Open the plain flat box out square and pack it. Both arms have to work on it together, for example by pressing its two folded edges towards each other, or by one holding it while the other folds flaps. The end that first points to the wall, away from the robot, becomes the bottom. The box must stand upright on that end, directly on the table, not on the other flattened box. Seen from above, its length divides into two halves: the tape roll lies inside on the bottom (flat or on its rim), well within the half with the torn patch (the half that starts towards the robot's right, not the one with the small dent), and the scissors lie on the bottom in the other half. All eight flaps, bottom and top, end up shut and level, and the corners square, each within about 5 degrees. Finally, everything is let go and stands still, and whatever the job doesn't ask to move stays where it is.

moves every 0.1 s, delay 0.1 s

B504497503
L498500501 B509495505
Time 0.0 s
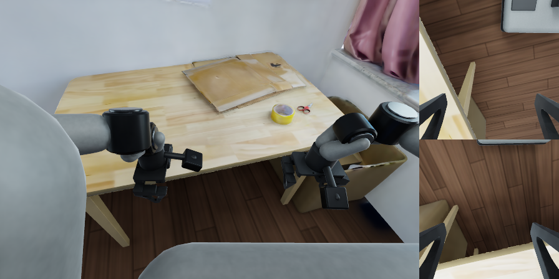C546 R562617321498600497400498502089e621559263 L471616321500600498502498400089e417528270

B513493506
B516491506
B517490507
B517490507
B517490508
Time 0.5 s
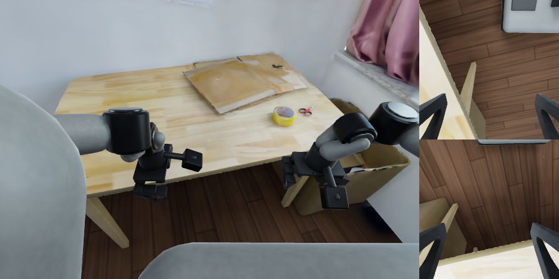C547 R564618322498600497400498500089e623560263 L472617320500600498503498400089e419529267

B517490508
B517490508
B517490507
B517490507
B517490507
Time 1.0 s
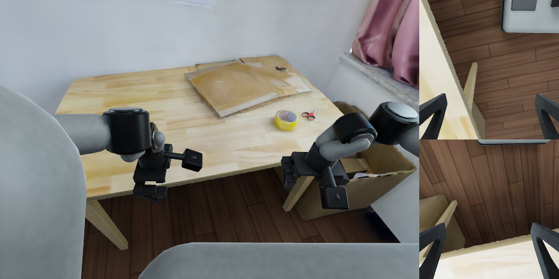C547 R562618322498600497400498502089e621559262 L470617322500600498501498400089e416529270

B517490507
B517490507
B517490507
B517490508
B517490508
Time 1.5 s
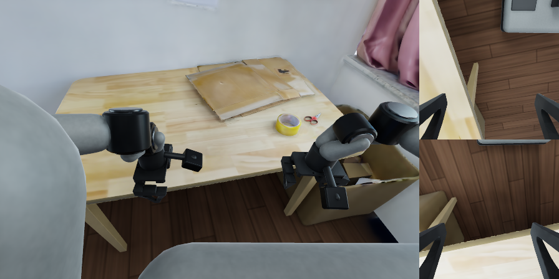C546 R566613323498600497400498500089e626554264 L474612321500600498503498400089e421524269

B517490508
B517490507
B517490507
B517490507
B517490507
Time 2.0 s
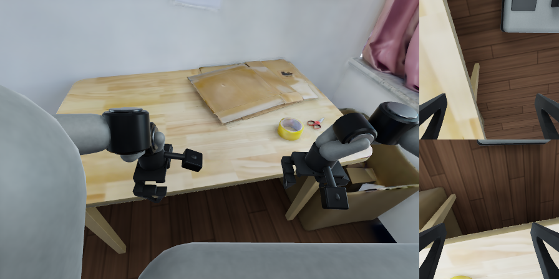C545 R558617320498600497400498501089e618558261 L467615320500600498502498400089e413528268

B517490507
B517490507
B517490507
B517490508
B517490508
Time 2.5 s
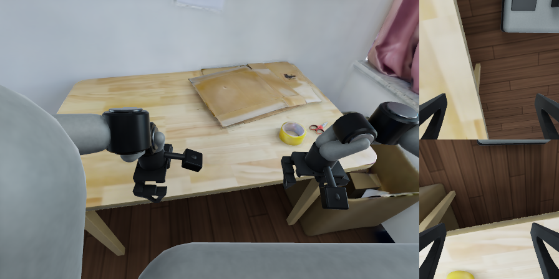C547 R565618322498600497400498501089e624559263 L473616321500600498503498400089e420528268

B517490507
B517490507
B516490507
B516489507
B516489507
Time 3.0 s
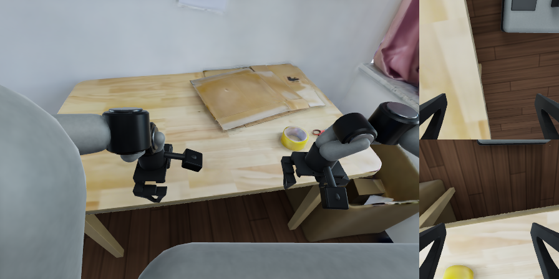C547 R559619319498600497400498501089e618561260 L467618317500600498503498400089e414530265

B517490508
B517490508
B517490507
B517490507
B517490507
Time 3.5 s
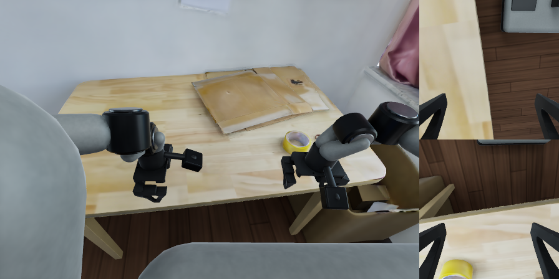C546 R562617320498600497400498502089e620559261 L470616320500600498501498400089e416528269

B517490507
B517490508
B517490508
B517490507
B517490507
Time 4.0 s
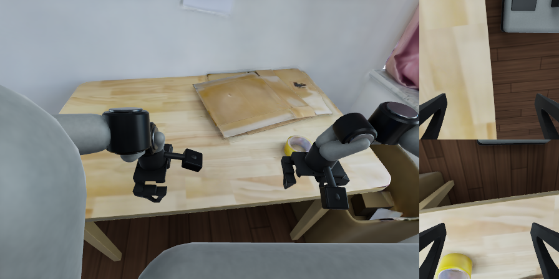C546 R561617322498600497400498501089e621558263 L470615321500600498502498400089e416527269

B517490507
B517489507
B517489507
B517489507
B517490508
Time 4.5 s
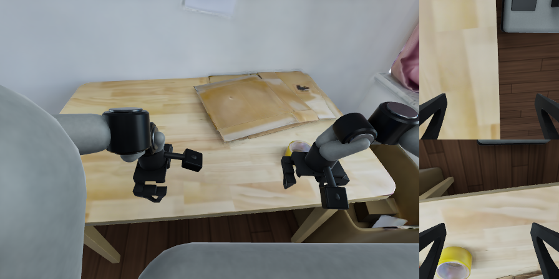C547 R561617321498600497400498502089e620558262 L470615321500600498502498400089e415527269

B517490508
B516490508
B516490507
B516490507
B517490507
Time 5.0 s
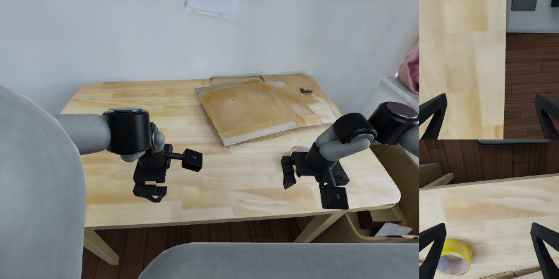C547 R562619320498600497400498500089e621560262 L470617318500600498503498400089e417529266

B517490507
B517490507
B517490507
B517490508
B517490507
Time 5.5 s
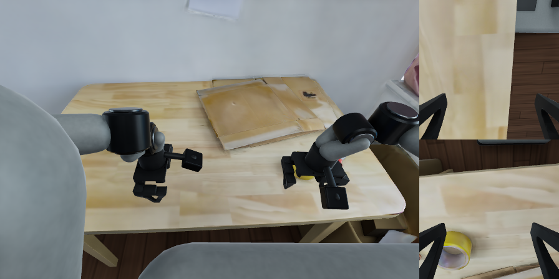C546 R562618321498600497400498502089e621559262 L470616321500600498502498400089e416528269

B517490507
B517490507
B516489507
B516489508
B516489508
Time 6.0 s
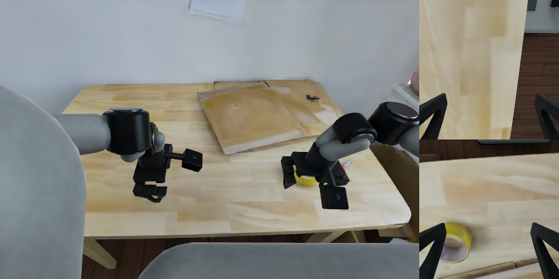C547 R563615319498600497400498503089e621557259 L471614320500600498501498400089e416526268

B517490508
B517490507
B517490507
B517490507
B517490507
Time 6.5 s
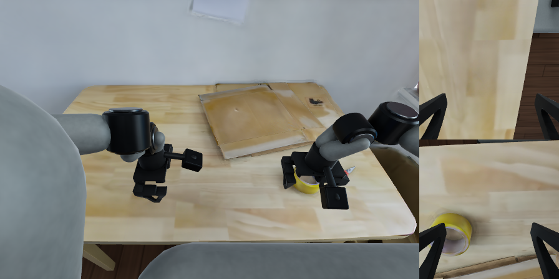C547 R561617320498600497400498502089e620558261 L470616320500600498501498400089e415528269

B517490507
B517490507
B516490507
B516490508
B516490508
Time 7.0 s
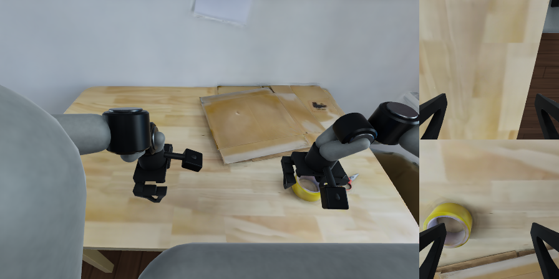C547 R562619319498600497400498502089e621560259 L471618319500600498501498400089e416530267

B517490508
B517490507
B517489507
B517489507
B517489507
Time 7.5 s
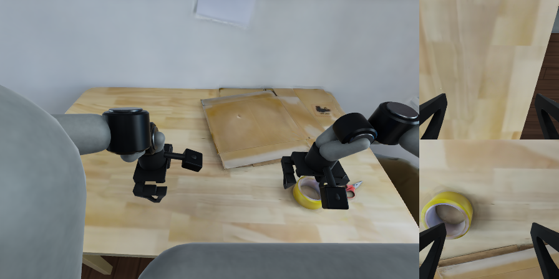C546 R566615321498600497400498501089e626557261 L475614320500600498502498400089e421526268

B517490507
B516490507
B516490507
B516490508
B516490508
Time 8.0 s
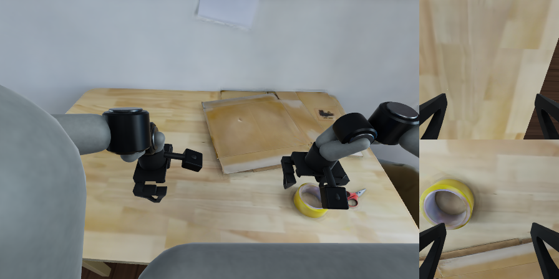C547 R561615319498600497400498501089e621556260 L470614318500600498503498400089e416526265

B517490507
B517490507
B517490507
B517490507
B516489507
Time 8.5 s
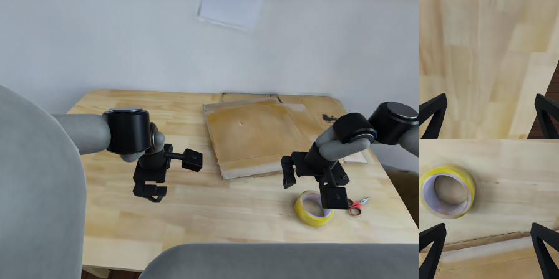C546 R561613324498600497400498502089e620555265 L469612324500600498502498400089e415524272

B516489507
B516489508
B517490508
B517490507
B517490507
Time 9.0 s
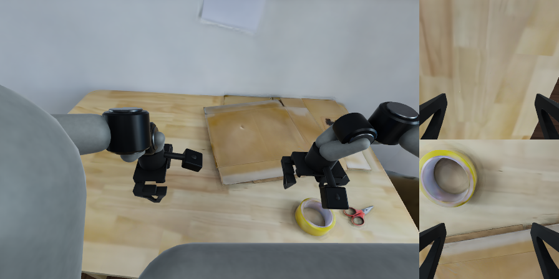C546 R561613323498600497400498503089e620555263 L470612324500600498500498400089e415524273

B517490507
B517490507
B516490507
B516490508
B516490508
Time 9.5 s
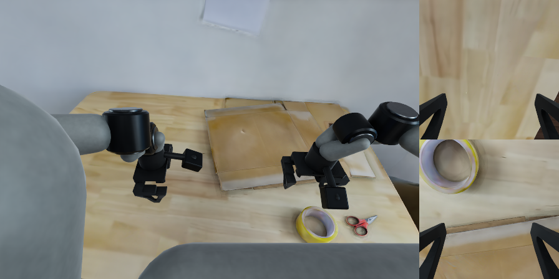C546 R562617322498600497400498502089e621558263 L471615322500600498502498400089e417528270

B516490507
B517489507
B517489507
B517489507
B517490508
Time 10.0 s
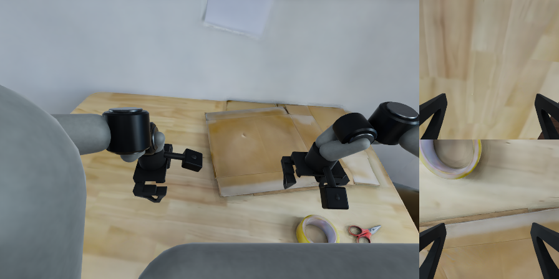C546 R562618325498600497400498500089e622560266 L470617323500600498503498400089e417529271

B516490508
B516490507
B516490507
B516490507
B517490507
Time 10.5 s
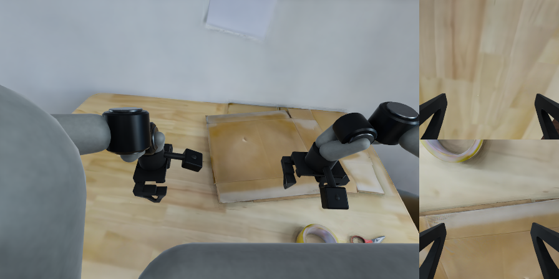C545 R563617323498600497400498501089e622558264 L471616322500600498502498400089e417528270

B517490508
B517490508
B517489507
B516489507
B516489507
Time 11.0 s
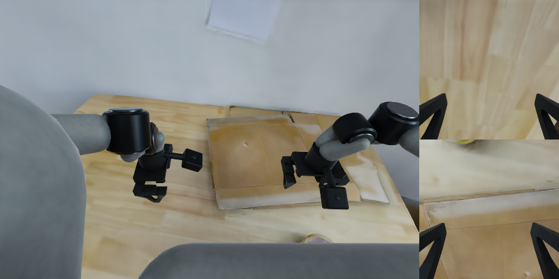C546 R562618320498600497400498502089e620559261 L470616320500600498501498400089e416528268

B516490507
B516490507
B517490508
B517490508
B517490508
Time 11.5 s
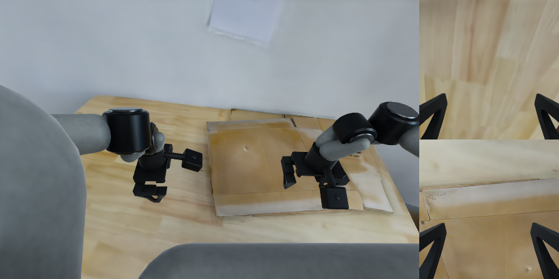C547 R562617321498600497400498501089e622558262 L471616320500600498502498400089e417528268

B516490507
B512492505
B507494502
hold
hold
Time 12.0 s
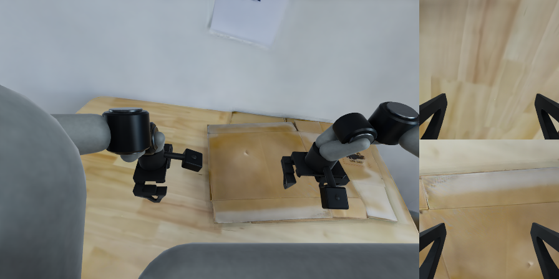C547 R560614318498600497400498502089e619555258 L469613318500600498501498400089e414526266

hold
hold
R511503503499508500471 L505504503500500499471
R523506507499516501471 L510507505500500497471
R529508507498520501484e510467492 L513508506500500496484
R529512503497520501500e508463495 L512508507501499497500
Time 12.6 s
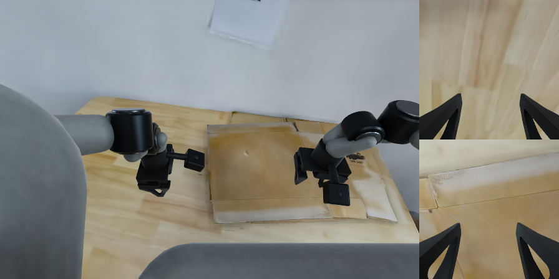C547 R566615321496600498402497519058e621549256 L471615319502600497501497400058e415527268

R531510505497519500500 L512509507501500497500e506504511
R531509506497520500500 L513509507501500496500e506502511
R530510506498520500500 L512507509501500496500
R530509506498520500500 L514506509501500496500
R531508507498520500500 L513507509501500496500
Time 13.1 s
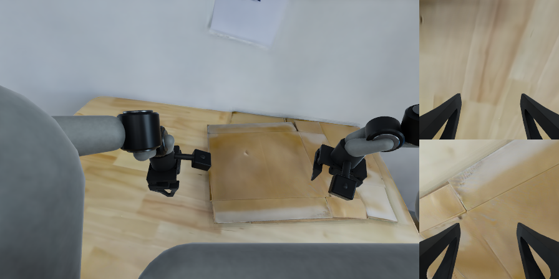C547 R581619325494600497414496550059e622534256 L476619322507600498502498400060e416531272

R531508507498520500500 L513509506500500496500
R530507509499520501500 L514509506500500496500
R529506510499520501500 L514508508501500496500
R530506510499520500500 L514508507501500496500
R529505510499520501500 L513509507501500496500e506507509
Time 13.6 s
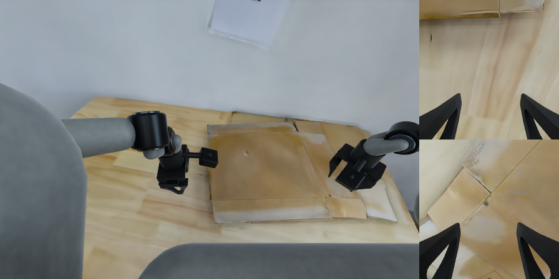C547 R595624328491599495436498577059e622529256 L482622325513599499502498400060e418536275

R529506510499520501500 L514509507501500496500e506507509
R529506511500520501500 L513508507501500497500
R527506510500520501500 L514507507501500496500
R527508509499520501500 L514509506500500496500
R516505506499512501500 L509505505
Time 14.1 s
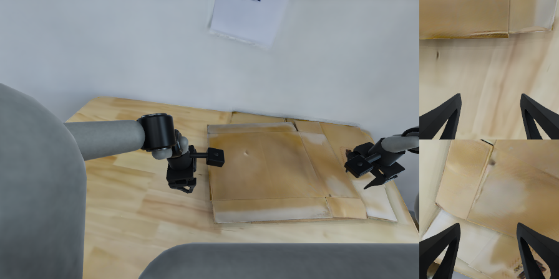C547 R610626332489599498466499594059e622531256 L487627328518598499503499400060e420540278

R513505504499511501500 L509504505501500498500
R515503506499512501500 L509504506501500497500
R518505505499513501500 L509505505501500497500
R511503504500508501500 L506503503
R506504502500506501500 L505502503
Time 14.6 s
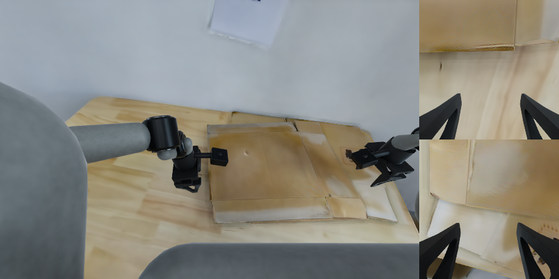C547 R617628335488599499482499598059e622536255 L490628329521598500502499400060e421543280

R507504502499507501500 L505502504500499498500
R510504501499507501500 L505503505
R507503501499506501500 L505503503
R506503501499505501500 L505502502
R505503502500505501500 L504501503
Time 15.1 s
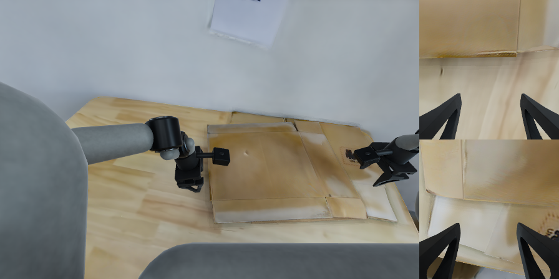C547 R620629336487599499490500600059e623538255 L492629330523597499503499400060e422544280

R505502502500505500500 L502502503501500499500
R505502501500504500500 L502502503
R504502501500504501500 L503502504
R503501501500503501500 L501501504
L502500503
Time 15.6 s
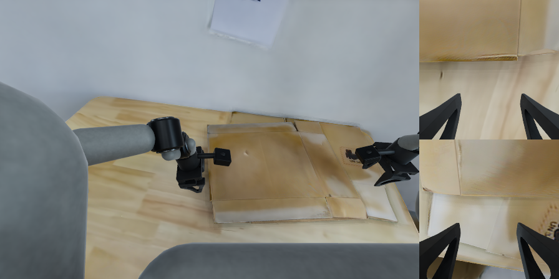C547 R623629336487599500495500600059e623539255 L493630331523597499503499400060e422545281

L501500502
L501500502
L501499502
L501500502
hold
hold
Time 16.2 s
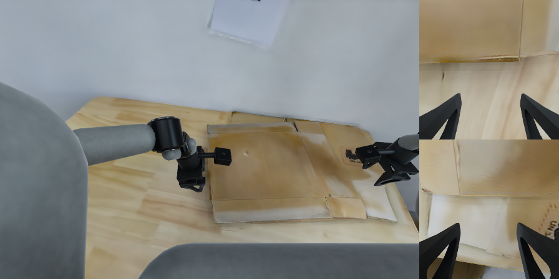C547 R623629336487599500496500600059e622540255 L493630331524597500503499400060e422545281

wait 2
R500503500 L500501500
R501505499 L500503500
R501507499 L501504500
R502507498 L501504500
R500506499 L501504500
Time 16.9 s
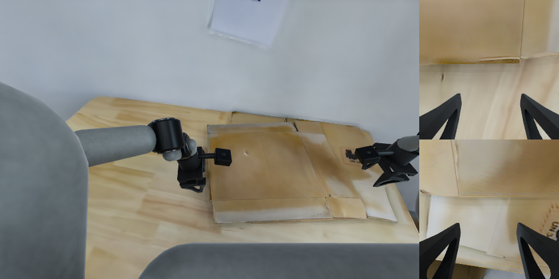C547 R623631336486599500497500600059e622542255 L494631331524597500503499400060e423546281

R501505499 L500504500
R501506499 L500505500
R501506499 L500505500
R501506499 L500505500
R501506499 L500504500
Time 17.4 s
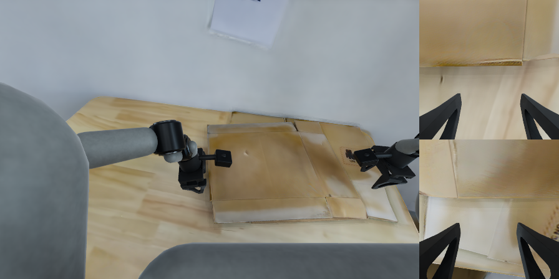C547 R623634336486599500498500600059e622545254 L494633331524597500503499400060e423547281

R501506499 L501504499
R500506499499499499500 L501505499500501499500
R500506499 L500505499
R500505500 L499505499
R501505500 L499504501
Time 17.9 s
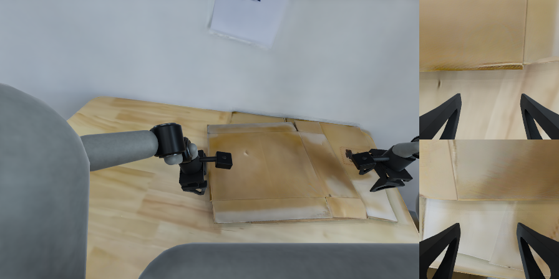C547 R623637336486599499498501600059e622549254 L494635331525597499502499400060e423549281

R501504500 L499504501
R500504500 L500504500
R500504500 L500505500
R500505500 L500506500
R499505500 L500506499
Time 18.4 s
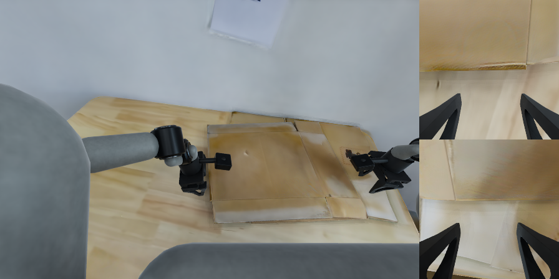C547 R624639335487599499499501600059e621551254 L494637332525597500503499400060e424550282

R499504501 L500506499
R499504501 L500506499
R499504501 L499506499
R498504501 L500505499
R499504501 L500506500
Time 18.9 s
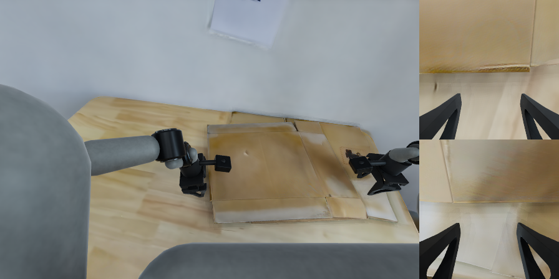C547 R624642335487599499499501600059e621554254 L494639332525597500503499400060e424551282

R499504501 L500506500
R499504501 L500506499
R499504501 L500506499
R499504501 L500506499
R499504501 L500506499
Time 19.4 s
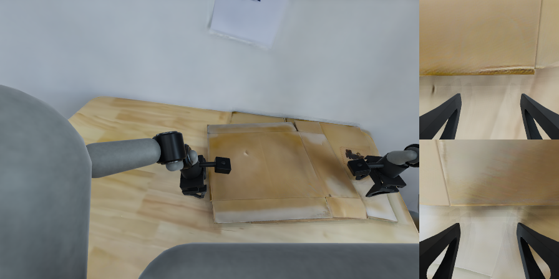C547 R624644335487599499499501600059e620556254 L494642332525597500503499400060e425553282

R499504502 L500506499
R499503501 L500505499
R499503501 L500505499
R499504501 L500505499
R500500500500500500500 L500500500
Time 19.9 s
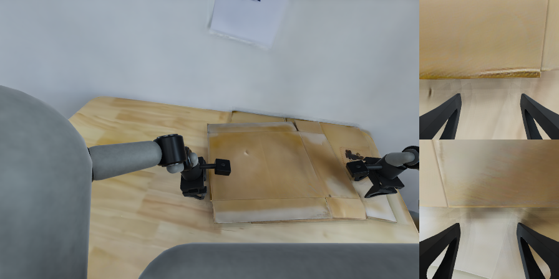C547 R624646336487599499499501600059e619558254 L494644332525597500503499400060e426554282

R500500500 L500500500
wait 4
R493499499500498500500 L505500499
R486498499 L511500498
R481498500501498502500 L515500499
R481500499501499503500 L513500499
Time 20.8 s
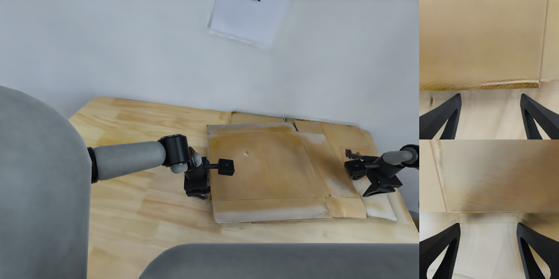C547 R620644336486599499497500600059e620557254 L498643332526597500502500400060e427555283

R485502497500500504500 L513498499
R482502498500499506500 L517495498
R484502499500499507500 L516493498
R484502499500499507500 L514492498
R484502499500499508500 L514488498
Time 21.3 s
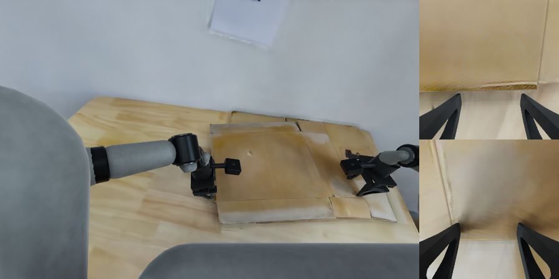C547 R617644336480598500498500600059e620557254 L501643333523597500504499400060e430557285

R484502498500498509500 L516485498
R486502498500498510500 L516482498500502498500
R486502498500498511500 L516480497500502496500
R484503497499499513500 L513477496500503495500
R481504496499499515500 L509476495499503494500
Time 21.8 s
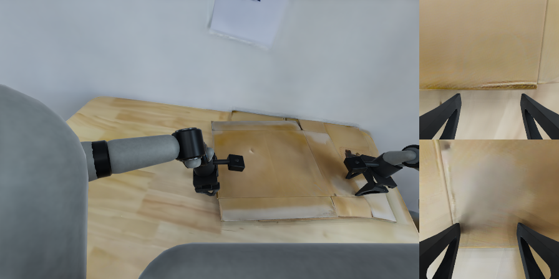C547 R616643336468595500499500600059e618560254 L503637332523597501504500400060e429554285

R473504495499498519500 L502474497500502492500
R465506493499498521500 L495475495500502491500
R456507490499498522500 L488480492499502491500
R457505490499499520500 L478486492499500493500
R461504489499500518500 L471490493498500494500
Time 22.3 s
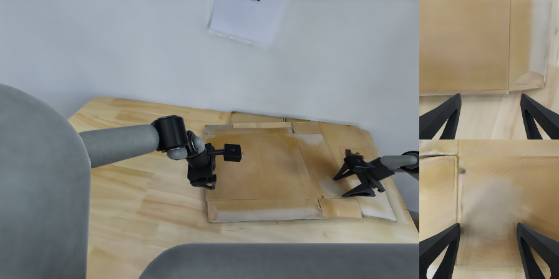C547 R601644334439579499498500600059e615567254 L499626332536593502501502400060e421547279

R460503489500500517500 L473492490498500492500
R459504488499500516500 L470495491498500492500
R458504487499499515500 L468498490498500492500
R471503490500499510500 L480500492498500496500
R474503490500499509500e498503498 L482501492498500497500
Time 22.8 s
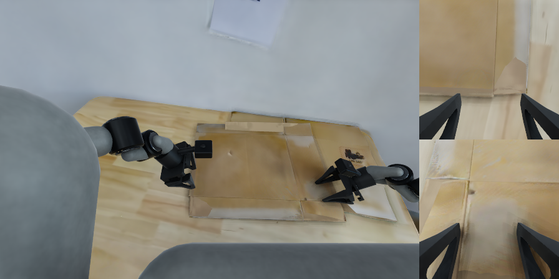C547 R585644331422562499499500600059e613573252 L487623329548588502500502400060e413538268

R475502492500500508500e498503499 L484500494498501495500
R474502493500500508500 L479501494498500495500
R484502495500500505500 L485502496
R484503495499500505500 L490501495498500498500
R484502494499499505500 L491500496499500497500
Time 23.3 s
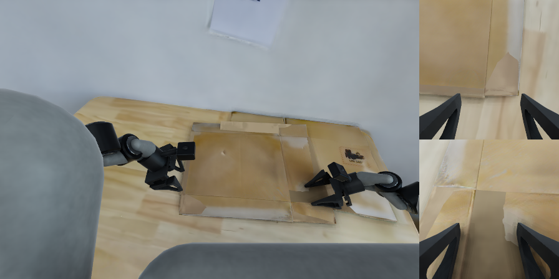C547 R577644329416555499499500600059e612574251 L481623328553585501499501400060e411535264

R483502494500499505500 L489501496498500497500
R485503494500500504500 L490502496
R487503495500500504500 L493500496499500498500
R489503495500500504500 L495499496
R490502495500500503500 L494501498
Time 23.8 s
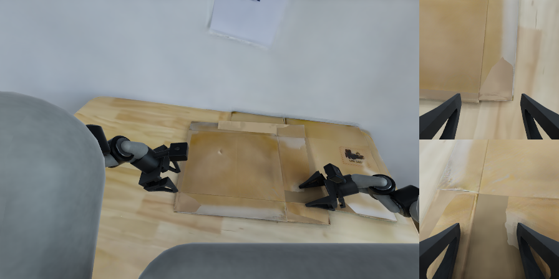C547 R572644328413549499499500600059e611576251 L477623327556583500499501400060e410534262

R491501496e500500500 L495500499499499499500
R491503495499499502500 L496500498
R492502496 L495500498499500498500
R495501497 L496500499
R496501497 L498500498
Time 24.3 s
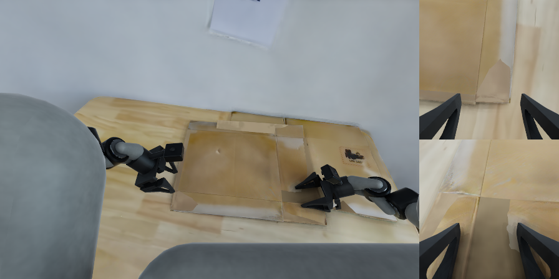C547 R570644327412547499499500600059e611577250 L475623327557582501499502400060e410533261

R497501497 L500500497
R497502497 L500500497
R497502498 L500500497
R498502498 L500500497
R498502498
R497501498
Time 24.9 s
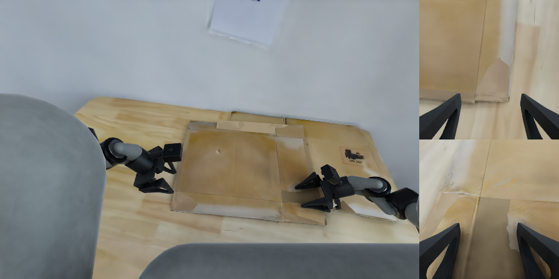C547 R570644327412547499499500600059e612576250 L475624326558582500499500400060e410533261

R497501498
R498502498
R499489498 L500500501
R500476499 L500500502500500501500
R509474505500502495500 L498501508500501503500
R520479512501504489500 L496502514500502505500
R524484514500505485500 L493505523501503507500
